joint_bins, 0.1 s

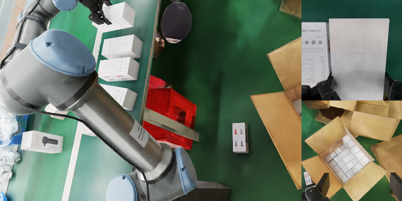R joints -72 -53 -113 -78 82 14, 368 -309 1148, 46 0 -89, 2 -100 1, 88. L joints -44 -121 -76 -73 90 -59, 580 653 882, 0 0 -100, 97 24 0, 68. Camera 205 -175 1584, 10 57 -81, 34 -79 -51

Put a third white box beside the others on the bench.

128 128 128 128 128 128 255 128 122 119 143 128 128 197
